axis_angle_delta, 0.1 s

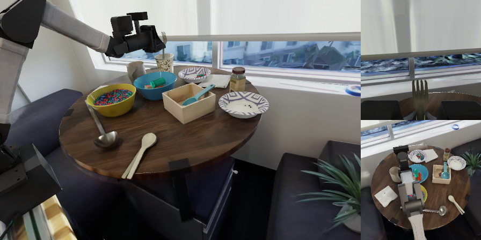R 657 74 154, 99 10 -3, 10 -100 1, 13. Camera 137 -587 335, 54 62 -58, 70 -70 -10

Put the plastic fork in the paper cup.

position: 0.2 0.1 -2.5; rotation: 0.07 1.00 0.00 2.2; gripper: 0.0
